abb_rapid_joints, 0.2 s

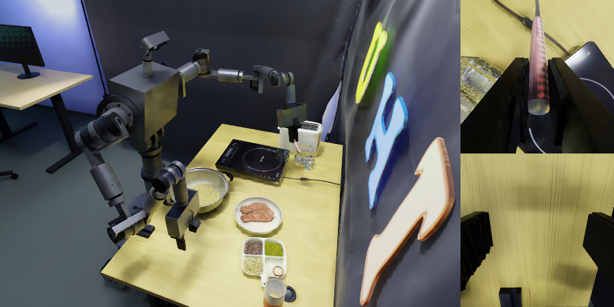R joints 134 -69 -53 -107 12 147 -8, 347 -459 147, 2 -1 -100, -1 -100 1, 72. L joints -10 62 -21 -59 -82 81 -14, 600 200 222, 21 -17 -96, -64 -77 -1, 13. Camera 705 -1009 939, -28 78 -56, 94 34 0
T_ROB_R: MoveAbsJ [134.4,-69.2,-53.0,-107.0,12.4,147.0,-8.0], vmax, fine, tool0;
T_ROB_R: g_MoveTo 72.0;
T_ROB_L: MoveAbsJ [-10.5,62.2,-20.8,-58.9,-81.9,81.3,-13.6], vmax, fine, tool0;
T_ROB_L: g_MoveTo 13.5;

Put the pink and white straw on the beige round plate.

T_ROB_L: MoveAbsJ [-3.7,74.4,-27.0,-55.4,-75.4,71.1,-1.4], vmax, fine, tool0;
T_ROB_L: g_MoveTo 0.0;
